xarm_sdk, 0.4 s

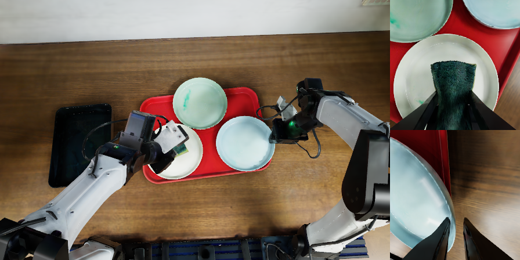R 315 -232 39, -2 28 -96, 4 -96 -28, 17. L 281 90 81, 28 -43 -86, -82 -57 2, 33. Camera 66 24 790, 36 -1 -93, -4 -100 -1
right.set_servo_cartesian([315.5, -232.0, 38.6, -163.5, 0.3, 2.4])
right.set_gripper_position(159)
left.set_servo_cartesian([280.6, 90.2, 81.2, 178.9, -31.1, -54.7])
left.set_gripper_position(306)

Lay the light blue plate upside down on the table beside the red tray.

right.set_servo_cartesian([313.6, -230.8, 35.6, -164.3, 0.7, 2.6])
right.set_gripper_position(158)
left.set_servo_cartesian([280.6, 90.2, 81.3, 178.8, -31.0, -54.6])
left.set_gripper_position(203)
